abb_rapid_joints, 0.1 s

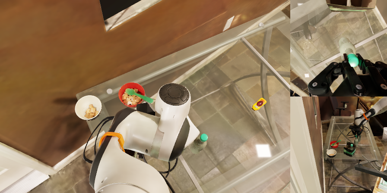R joints -6 7 -13 -129 -1 136 74, 504 -173 155, -3 -2 -100, 100 -1 -3, 26. Camera 266 -104 958, 45 1 -89, 2 -100 -1
MoveAbsJ [-6.0,7.0,-12.6,-129.2,-1.2,135.9,74.0], vmax, fine, tool0;
g_MoveTo 26.4;

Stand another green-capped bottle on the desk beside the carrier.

MoveAbsJ [-6.3,6.8,-12.4,-130.1,0.9,138.0,72.8], vmax, fine, tool0;
g_MoveTo 0.0;
